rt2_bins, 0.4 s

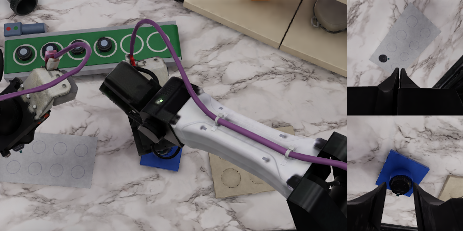R 276 40 50, 31 9 -95, 32 -95 2, 43. L 251 259 134, 24 -34 -91, -81 -59 1, 0. Camera 23 18 853, 35 0 -94, 3 -100 1

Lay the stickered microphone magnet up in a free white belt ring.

0 128 129 128 128 127 128 200 128 128 128 128 128 128 136
